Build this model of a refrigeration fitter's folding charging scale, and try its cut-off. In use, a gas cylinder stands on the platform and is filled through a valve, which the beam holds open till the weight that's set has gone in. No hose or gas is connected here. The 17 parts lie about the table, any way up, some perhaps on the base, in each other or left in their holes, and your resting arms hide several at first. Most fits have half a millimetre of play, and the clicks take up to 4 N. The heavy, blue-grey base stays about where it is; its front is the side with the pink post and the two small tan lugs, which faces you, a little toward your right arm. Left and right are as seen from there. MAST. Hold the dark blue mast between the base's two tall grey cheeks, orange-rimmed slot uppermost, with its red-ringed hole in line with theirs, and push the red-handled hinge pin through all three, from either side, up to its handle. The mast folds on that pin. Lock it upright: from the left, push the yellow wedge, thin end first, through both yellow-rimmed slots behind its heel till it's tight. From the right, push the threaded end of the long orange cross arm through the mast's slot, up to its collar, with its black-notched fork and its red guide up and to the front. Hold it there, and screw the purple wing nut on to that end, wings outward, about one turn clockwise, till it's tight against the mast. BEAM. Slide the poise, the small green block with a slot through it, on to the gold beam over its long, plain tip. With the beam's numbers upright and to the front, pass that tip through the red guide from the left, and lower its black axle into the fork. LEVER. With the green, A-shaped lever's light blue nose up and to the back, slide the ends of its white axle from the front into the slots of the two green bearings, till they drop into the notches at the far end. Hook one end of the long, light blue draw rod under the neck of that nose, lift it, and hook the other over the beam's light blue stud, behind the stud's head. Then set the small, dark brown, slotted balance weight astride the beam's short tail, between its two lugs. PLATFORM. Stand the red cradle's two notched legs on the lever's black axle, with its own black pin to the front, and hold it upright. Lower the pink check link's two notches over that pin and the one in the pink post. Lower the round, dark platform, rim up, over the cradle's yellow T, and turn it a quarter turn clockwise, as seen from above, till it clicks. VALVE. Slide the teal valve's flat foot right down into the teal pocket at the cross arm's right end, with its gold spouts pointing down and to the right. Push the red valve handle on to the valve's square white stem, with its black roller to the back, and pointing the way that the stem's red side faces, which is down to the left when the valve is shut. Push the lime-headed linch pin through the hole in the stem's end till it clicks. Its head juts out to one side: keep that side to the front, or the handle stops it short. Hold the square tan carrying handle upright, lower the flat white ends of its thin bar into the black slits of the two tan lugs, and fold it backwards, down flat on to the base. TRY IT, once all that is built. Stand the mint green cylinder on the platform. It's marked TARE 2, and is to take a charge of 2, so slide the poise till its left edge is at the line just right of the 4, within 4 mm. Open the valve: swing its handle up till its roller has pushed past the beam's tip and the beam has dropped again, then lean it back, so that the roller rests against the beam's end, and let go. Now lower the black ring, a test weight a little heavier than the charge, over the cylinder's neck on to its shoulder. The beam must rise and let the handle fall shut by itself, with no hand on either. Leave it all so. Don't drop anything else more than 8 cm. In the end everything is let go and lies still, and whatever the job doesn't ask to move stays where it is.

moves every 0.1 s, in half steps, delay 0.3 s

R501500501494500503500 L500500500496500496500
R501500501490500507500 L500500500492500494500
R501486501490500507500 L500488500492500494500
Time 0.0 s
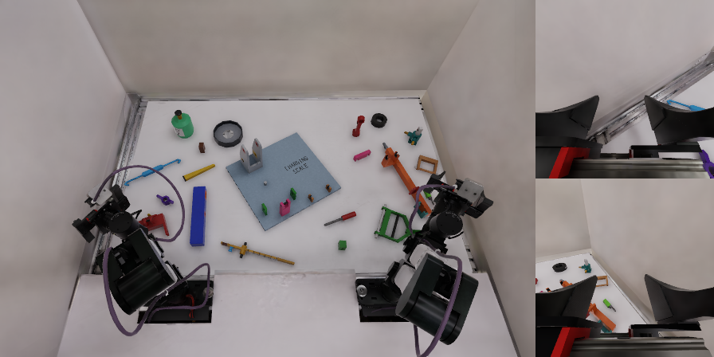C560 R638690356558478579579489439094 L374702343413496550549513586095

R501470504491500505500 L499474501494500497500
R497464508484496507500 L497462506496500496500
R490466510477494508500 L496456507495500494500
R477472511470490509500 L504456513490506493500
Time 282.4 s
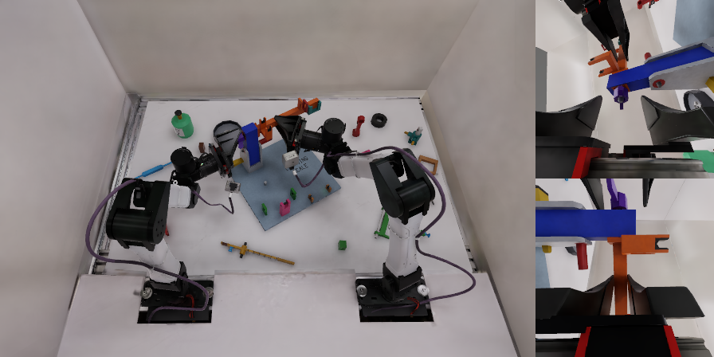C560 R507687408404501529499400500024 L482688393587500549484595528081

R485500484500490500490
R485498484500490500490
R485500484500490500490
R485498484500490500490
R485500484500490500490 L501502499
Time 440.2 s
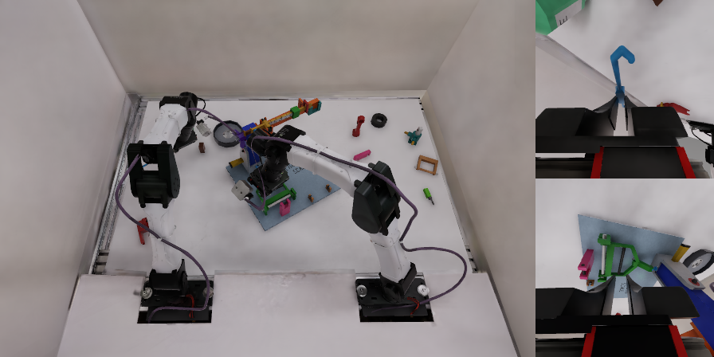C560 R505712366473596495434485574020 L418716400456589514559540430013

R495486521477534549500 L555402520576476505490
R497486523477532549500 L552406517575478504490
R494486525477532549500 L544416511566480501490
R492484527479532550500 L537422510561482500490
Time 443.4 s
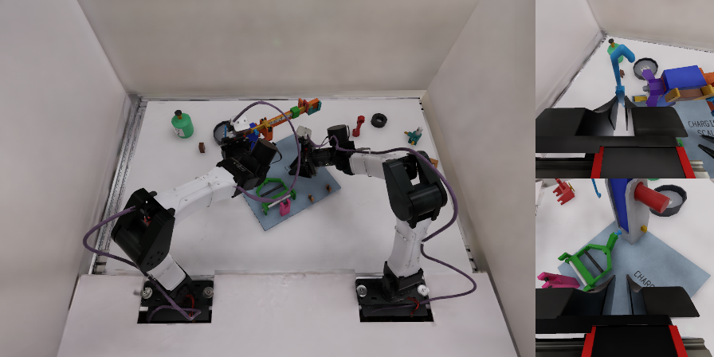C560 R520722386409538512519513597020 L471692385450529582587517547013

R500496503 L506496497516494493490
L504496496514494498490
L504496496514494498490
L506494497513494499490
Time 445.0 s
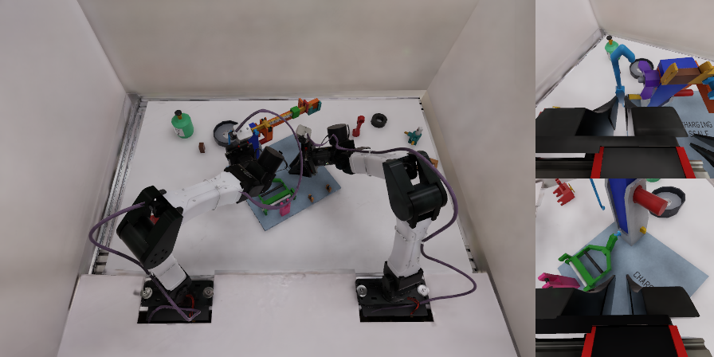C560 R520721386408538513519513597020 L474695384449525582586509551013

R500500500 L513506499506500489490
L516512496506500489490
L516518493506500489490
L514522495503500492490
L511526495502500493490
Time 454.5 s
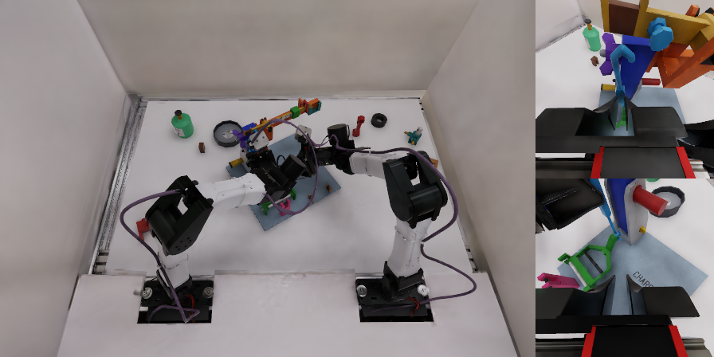C560 R520721386409538513519513597020 L491702387454524585586488550013

L493482493
L493482493
L493480493497500500490
L493476493
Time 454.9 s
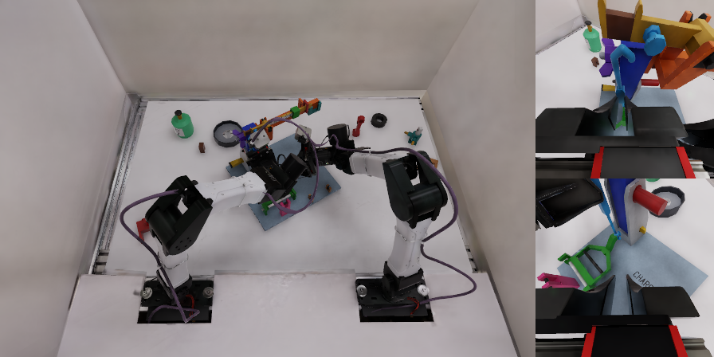C560 R520721386409538513519513597020 L491701387454524585586489550013

L496474493
L496474493
L496474493499500496490
L496472493
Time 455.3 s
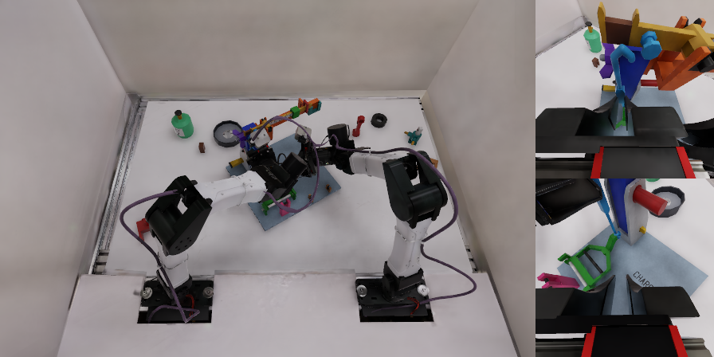C560 R520721386409538513519513597020 L491700387453524585586490550013

L496472493
L497470494
L497474494
L497476494
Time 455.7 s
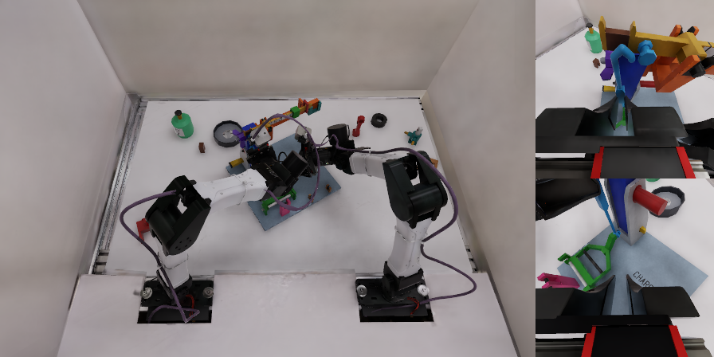C560 R520721386409538513519513597020 L491699387453525585586490551013

L496478493500502494490
L496480493500502494490
L496480493500502494490
L497482494
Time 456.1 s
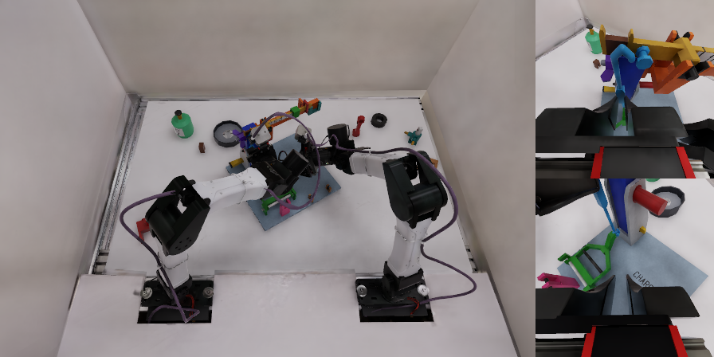C560 R520721386409538513519513597020 L491698387453525584586491551013

L499490496
hold
L501506499
L500508500
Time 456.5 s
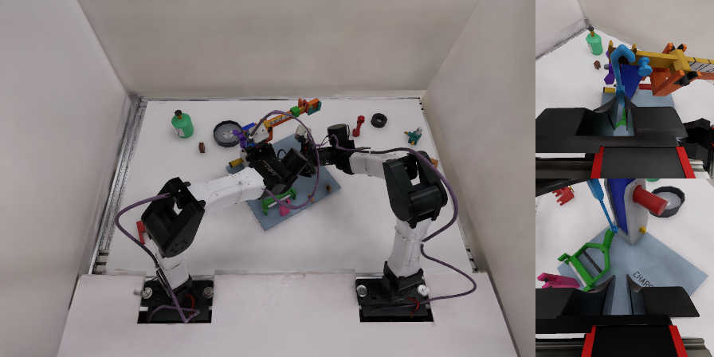C560 R520721386409538513519513597020 L491694386454525585586488550013

L500506500
L501506501
L501506501
L501506501
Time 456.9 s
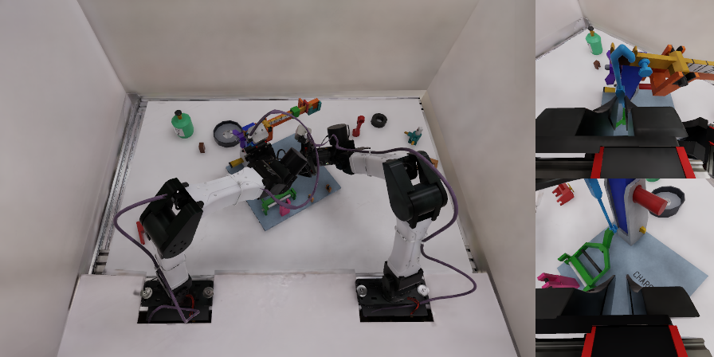C560 R520721386409538513519513597020 L491695386454525585586488550013

L501504501
L500504500
L500504500
L500504500
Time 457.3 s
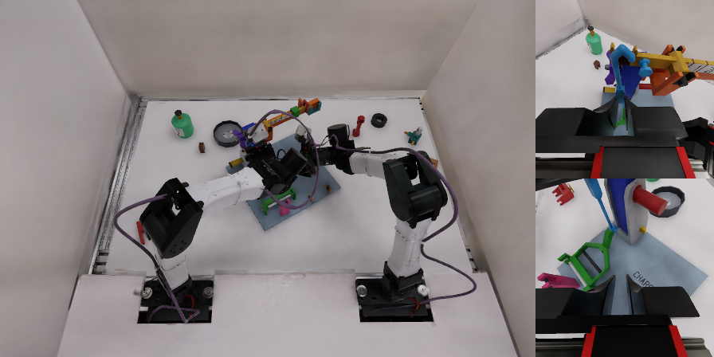C560 R520721386409538513519513597020 L491695386454526585586488550013

L500504500
L500504500
L500504500
L500504500
L500504500
L500504500
hold
L501502501499500501490
L501502501497500503490
L503502503494500505490
L504502504493498507490
L505502506494498508490
L504502504494498508490
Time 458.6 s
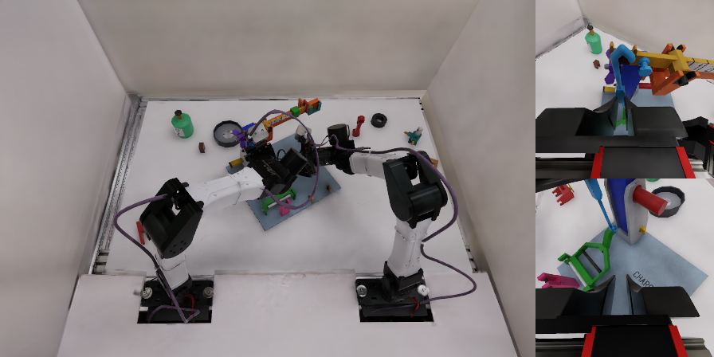C560 R520721386409538513519513597020 L491695386454526585586489550013

L503502503497500506490
L503498503496500504490
hold
hold
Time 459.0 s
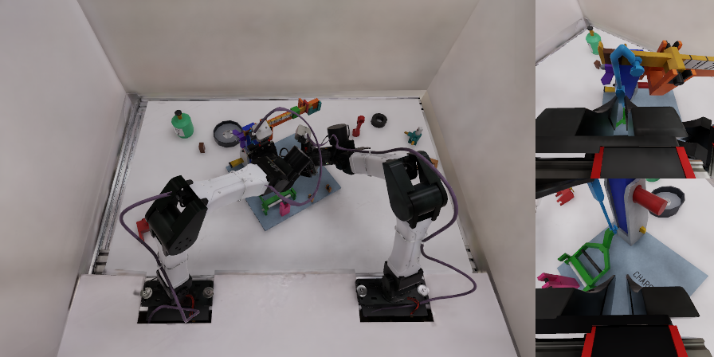C560 R520721386409538513519513597020 L492695387453527584586493550013

hold
hold
hold
hold
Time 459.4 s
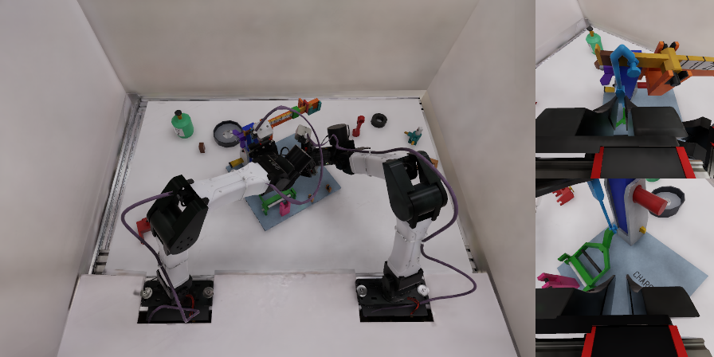C560 R520721386409538513519513597020 L492695387453528584586495550013

L501502501
L501500501500500503490
hold
hold
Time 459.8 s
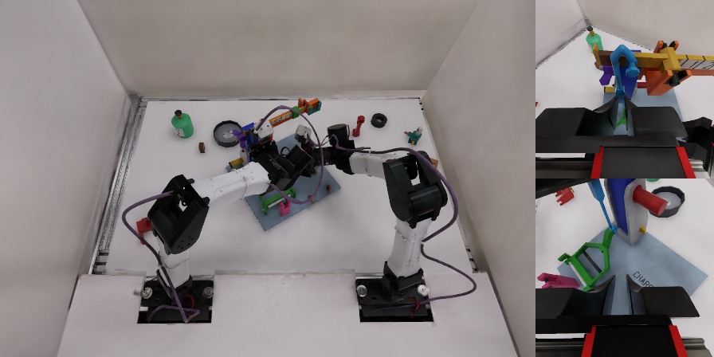C560 R520721386409538513519513597020 L492695387453528584586496550013

hold
hold
hold
hold
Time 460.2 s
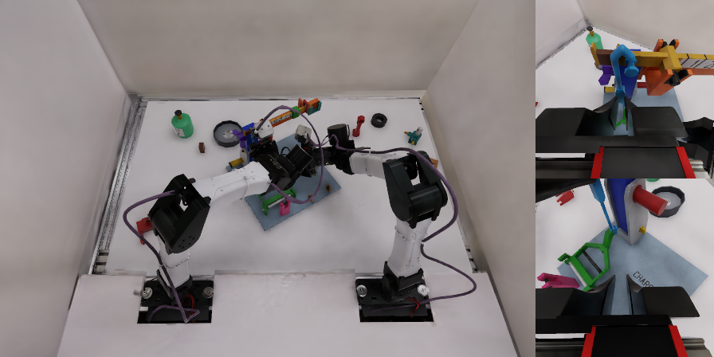C560 R520721386409538513519513597020 L492695387452528583586496550013

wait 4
L501498501
hold
hold
hold
L501498499500498500490
hold
L500498500
L499500499500498500490
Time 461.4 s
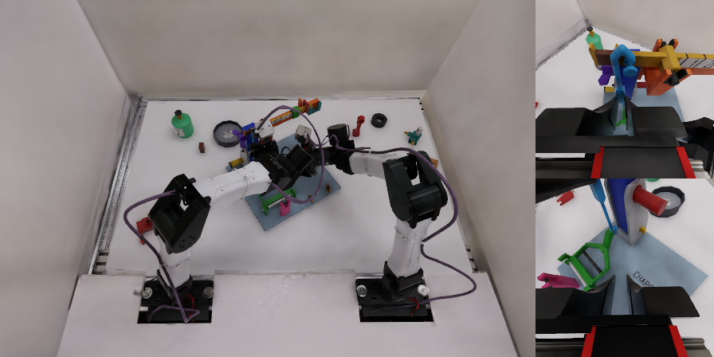C560 R520721386409538513519513597020 L492695387452528583586497550013

hold
hold
hold
hold
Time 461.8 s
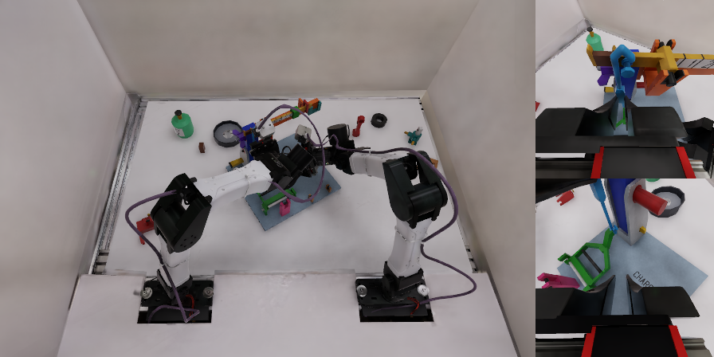C560 R520721386409538513519513597020 L492695387452528583586498551013

L500500500500500503490
L501500501
hold
hold
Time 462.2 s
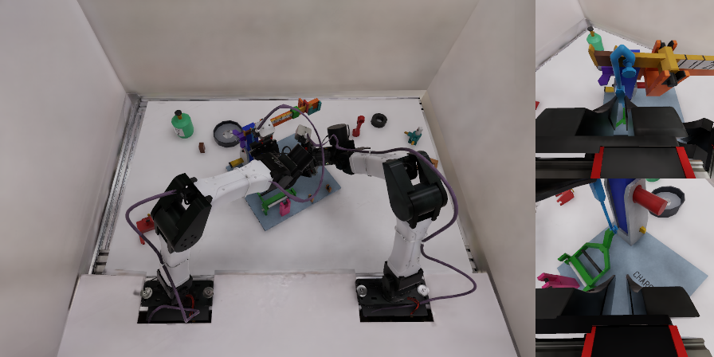C560 R520721386409538513519513597020 L492695387452528583586497551013

hold
hold
hold
L503498500499502501490
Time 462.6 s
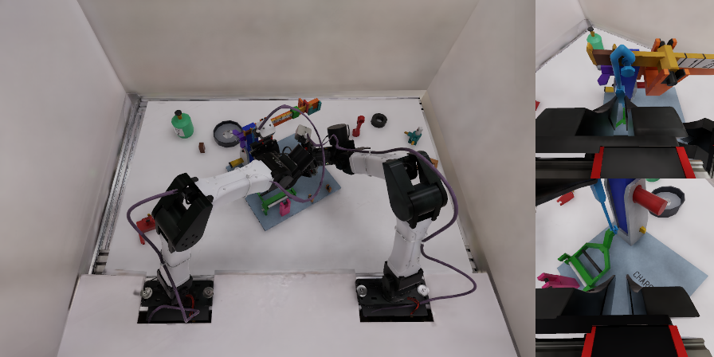C560 R520721386409538513519513597020 L492695387451528583586498551013

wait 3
L501500501499500501490
hold
hold
L500502500497500503490
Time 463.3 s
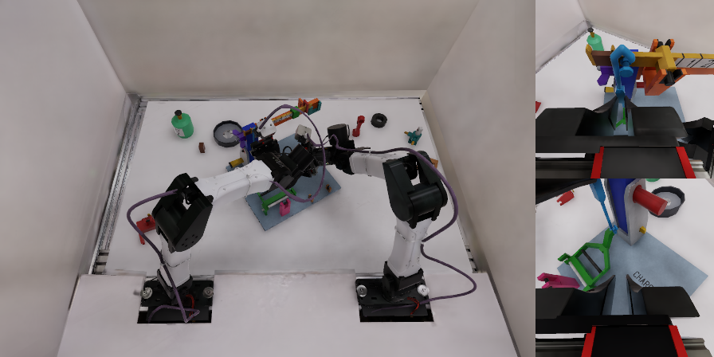C560 R520721386409538513519513597020 L493695387452528583586499551013

L501502501
hold
hold
hold
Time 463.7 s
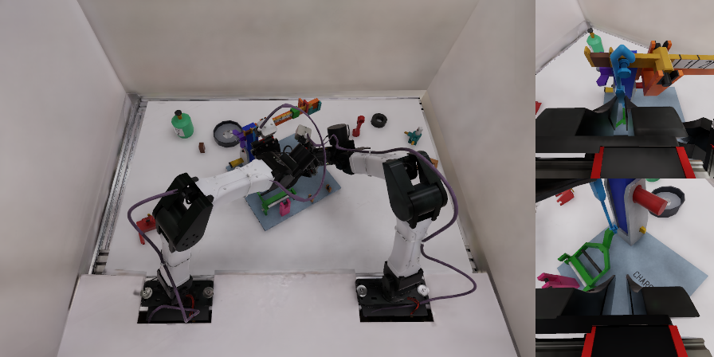C560 R520721386409538513519513597020 L493695388451528583586499551013

hold
L500500500
L500498500501500499490
L500502500
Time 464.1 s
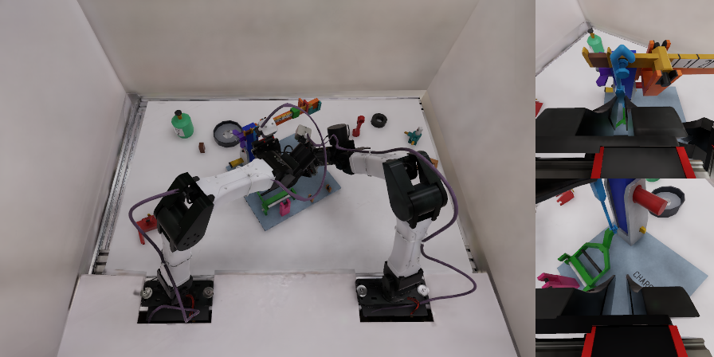C560 R520721386409538513519513597020 L493695388451528583586501551013

L501508501
L501510501
L500512500
L500512500
L500514500
L499516501501500501490
L499516501
L499518501
L499520501
L500520500
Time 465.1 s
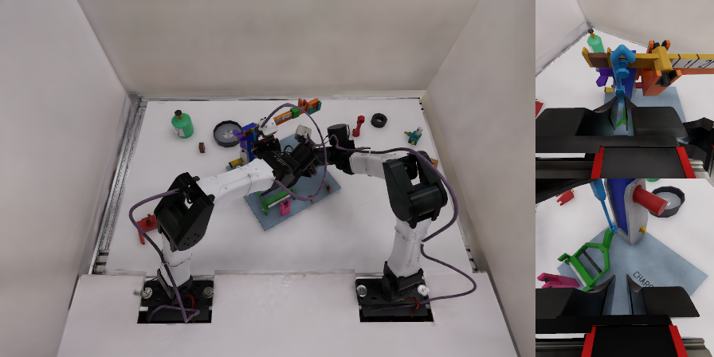C560 R520721386409538513519513597020 L493695388451527583586501551013

L500522500
L500522500
L500520500
L500520500
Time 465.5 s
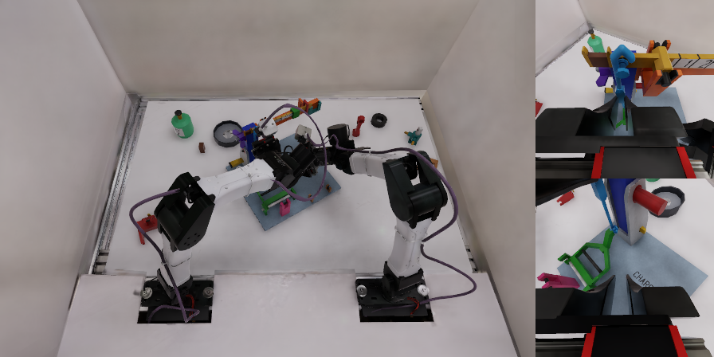C560 R520721386409538513519513597020 L493695388451527583586501551013

L500518500
L500518500
L500514500
L500510500
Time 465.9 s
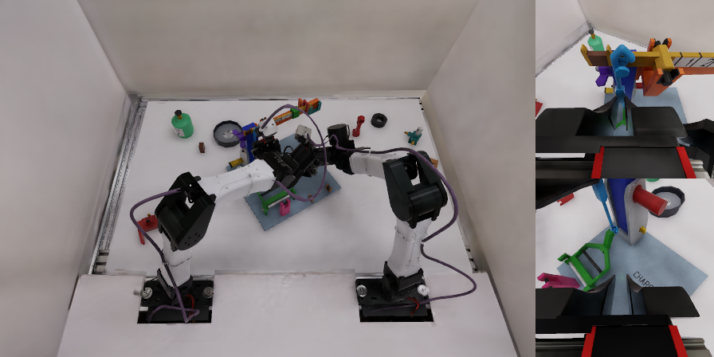C560 R520721386409538513519513597020 L493695388450527583586501551013

L500504500
hold
hold
L500502500500500500514
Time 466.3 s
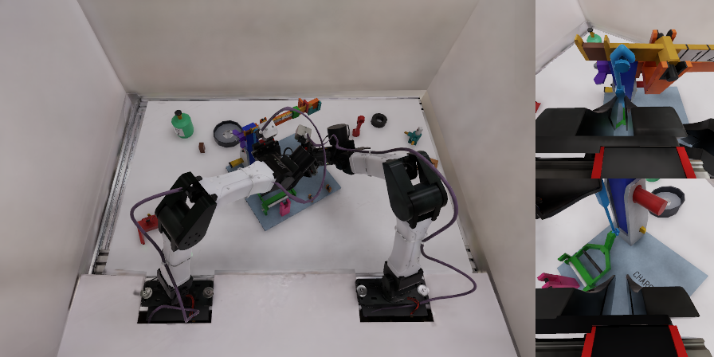C560 R520721386409538513519513597020 L493697388451526583586501551013

L500502500500500500512
L500500500500500500511
hold
L497502497
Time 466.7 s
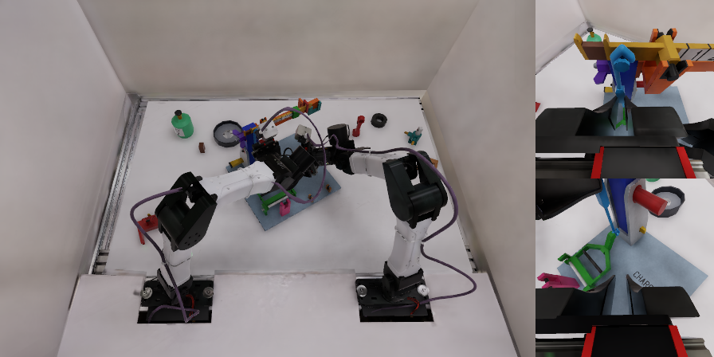C560 R520721386409538513519513597020 L493697388451526583586501551019

L497502497
L498496489
L499490479500496500500
L502488465
L505482462
L505478468503494500500
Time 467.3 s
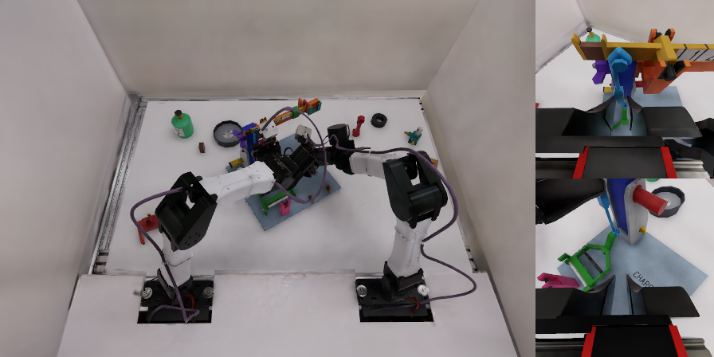C560 R520721386409538513519513597020 L493697388451527583586501551024

L505478476504496499500
L505478485506496500500
L505478487506498500500
L509476489507498502500
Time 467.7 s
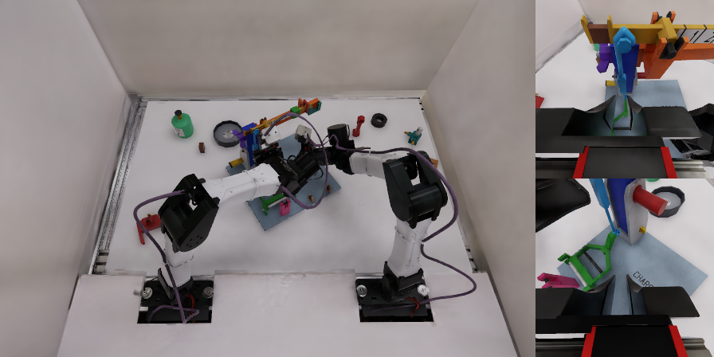C560 R520721386409538513519513597020 L495698383451529582586502550024

L513474490508498500500
L513474490508498500500
L507474493507498502500
L500474497507498502500
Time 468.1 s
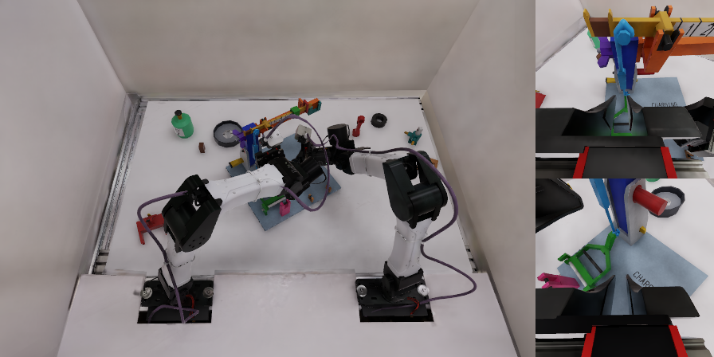C560 R520721386409538513519513597020 L497698380452530582587502550024

L499474501508498500500
L497474503508496500500
L497474503508496500500
L497474503508498500500
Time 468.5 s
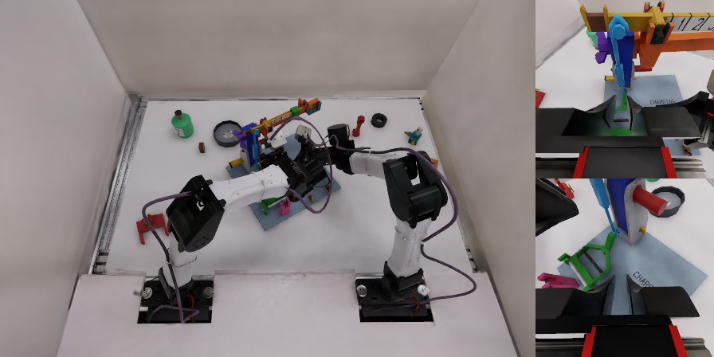C560 R520721386409538513519513597020 L499698379452530582587502550024

L497478503508498500500
L499486501507498502500
L499488501
L500492500
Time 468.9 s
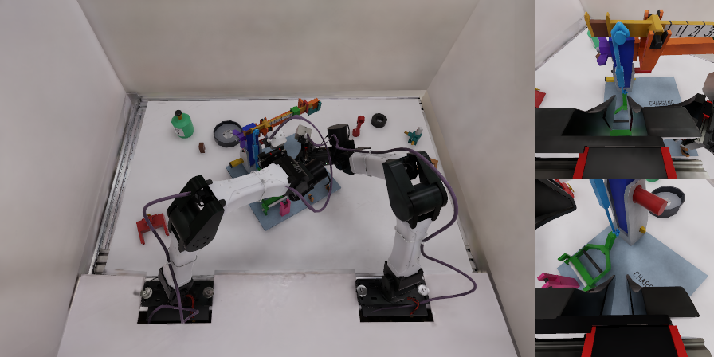C560 R520721386409538513519513597020 L498696379451528583586501551024

hold
hold
hold
hold
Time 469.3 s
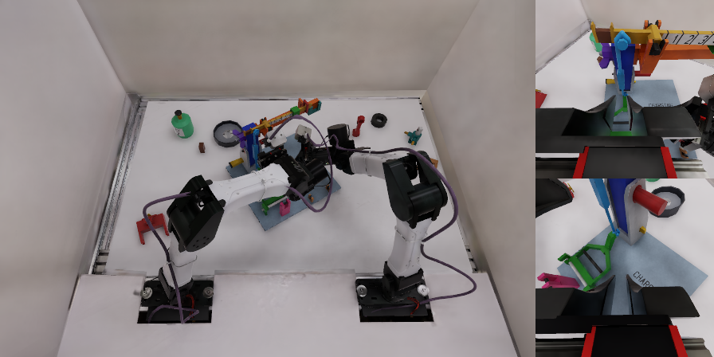C560 R520721386409538513519513597020 L498694379450526583586500551024

L514492495487512504523
L526482489474524508523
L534468490464534512516
L538452494459542509500
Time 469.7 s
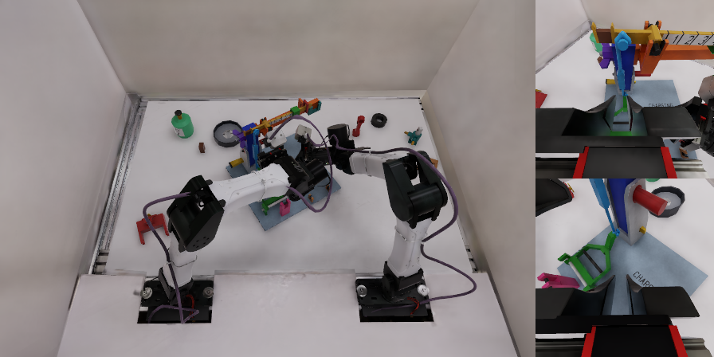C560 R520721386409538513519513597020 L498694379450526583586501551031

L540432501460546507500
L539424504463552507500
L538422508466556510500
L538422508468560513500
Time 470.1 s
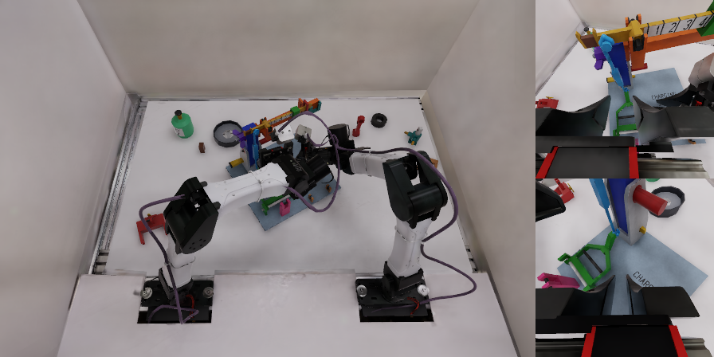C560 R520721386409538513519513597020 L501691378458534584591515539047

L534420515476562515500
L531416521480564514500
L523414522484564515500
L519410526487564515500
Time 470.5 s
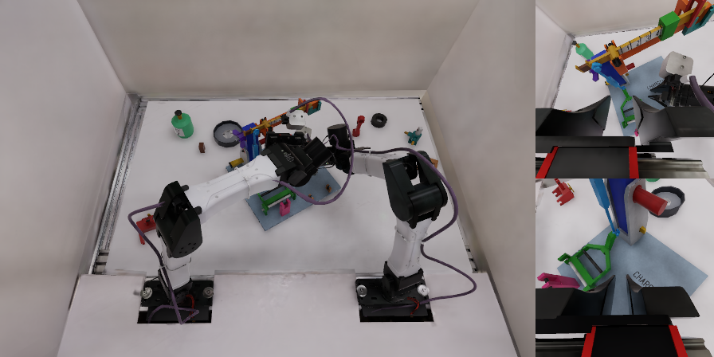C560 R520721386409538513519513597020 L507681378475545586596526514047

L515410533491566517500
L509416538491566520500
L496416545494566522500
L490416548498568524500
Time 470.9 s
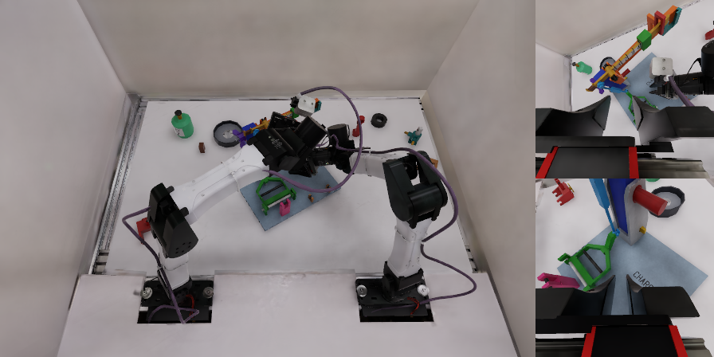C560 R520721386409538513519513597020 L509670381492551585593535488047

L481432556496568528500
L478450559495570532500
L473480564491568534500
L470512567485566536500
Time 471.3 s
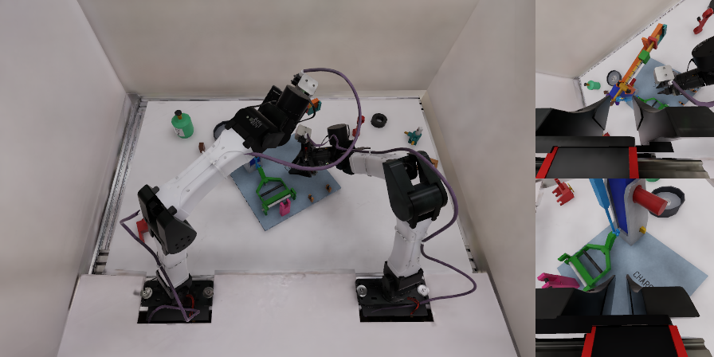C560 R520721386409538513519513597020 L506657388508553585583544465047

L484528548486554529500
L489544541484550524500
L488552536481546521500
L485550539483544516500
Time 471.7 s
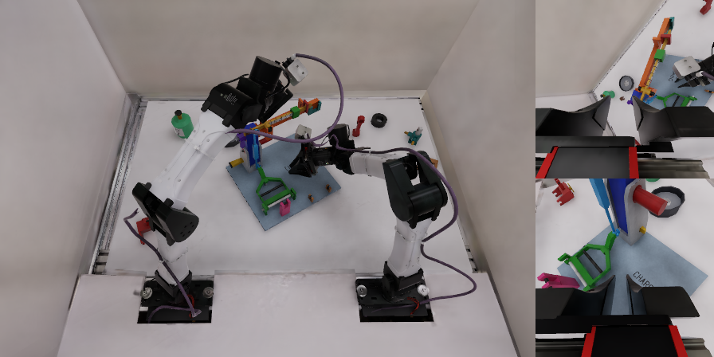C560 R520721386409538513519513597020 L497652398517558580566554447047

L476558542480542514500
L469568540478540512500
L474562533479540509500
L476562530477542505500
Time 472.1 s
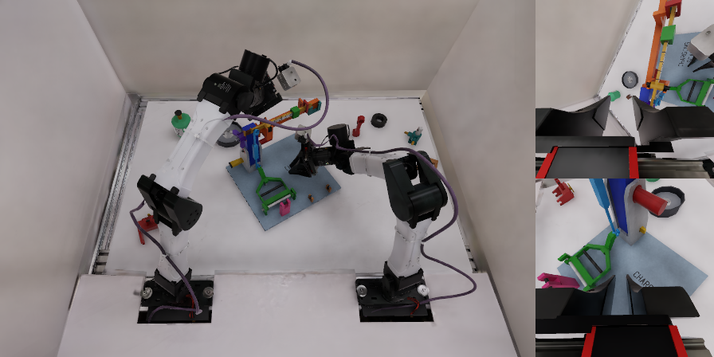C560 R520721386409538513519513597020 L491660404519568571550555433047

L475564529477542502500
L472568526477542499500
L467572520476540495500
L467570517476542492500
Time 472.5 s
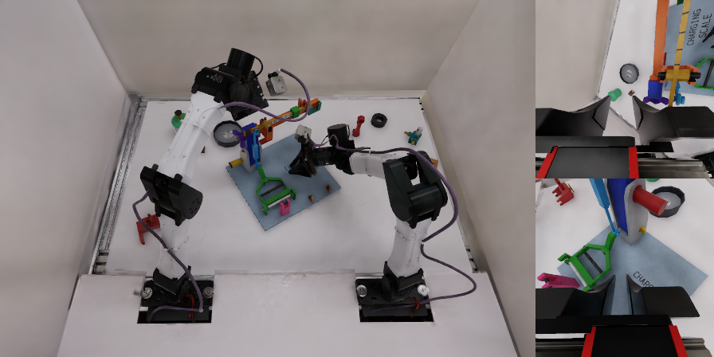C560 R520721386409538513519513597020 L483670409520578559537550421047

L468572516475542488500
L486552511482536487500
L487550507484534483500
L483550502482534478500
